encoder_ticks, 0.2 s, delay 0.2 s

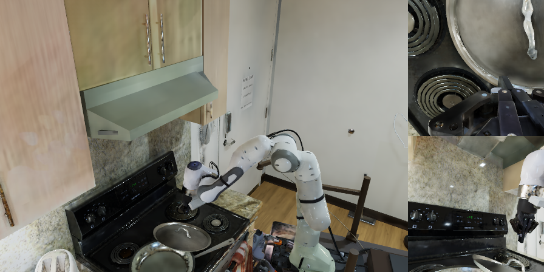R joints 20 15 -16 -119 -8 144 42, 627 30 218, 20 -13 -97, 52 85 -1, 0. Camera 81 1318 1340, 30 -85 -43, -94 -33 0
2281,2219,1864,688,1953,3692,2521,0

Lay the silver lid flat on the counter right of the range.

2248,2204,1897,637,2039,3779,2406,43
